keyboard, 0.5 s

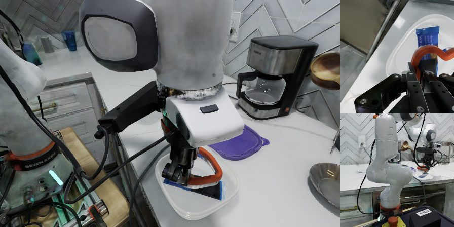R 22 315 227, 0 100 0, 45 0 89, 8. Camera 398, -1 57 82, 100 2 0

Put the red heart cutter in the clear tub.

> f17 w1 x8
